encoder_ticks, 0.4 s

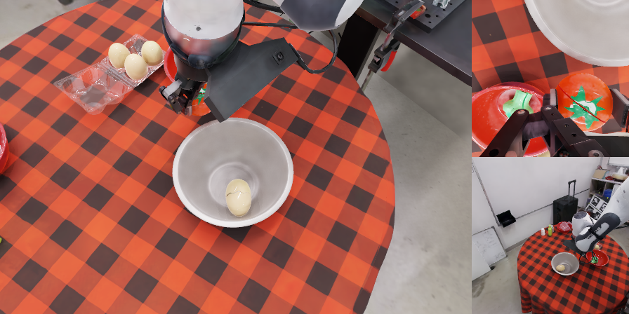R joints 17 40 -18 -117 0 154 92, 583 -37 113, -2 -18 -98, 100 0 -2, 55. Camera 786 261 599, -32 -32 -89, -73 69 1
2242,2499,1841,722,2049,3795,3100,55

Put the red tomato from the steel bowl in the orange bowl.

2092,2386,1851,519,2266,3897,3181,15
